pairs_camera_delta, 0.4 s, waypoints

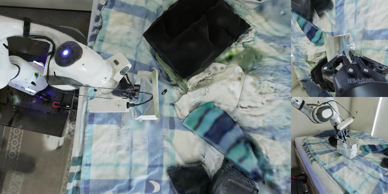R -47 -4 748, 40 30 87, -91 3 41, 21. Camera 969, 0 -15 -99

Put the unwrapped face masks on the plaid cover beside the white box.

position x=+7 y=+4 z=+11 rotation rx=-0.2 ry=-0.1 rz=+0.1 grip=+1
